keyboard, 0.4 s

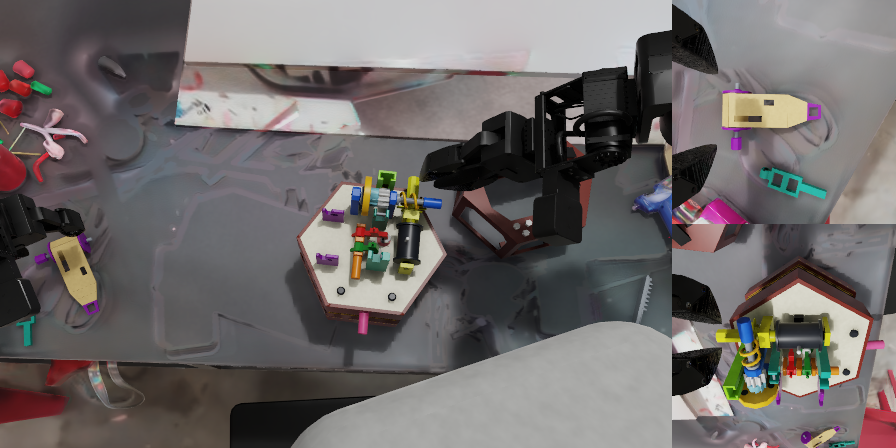R 135 727 304, -58 82 5, -81 -58 10, 24. L -431 824 242, -6 99 14, -91 0 -41, 70. Camera 914, 0 95 31, 100 0 0

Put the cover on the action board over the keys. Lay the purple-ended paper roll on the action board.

R> d19 f5 w20 k3 e7 l2
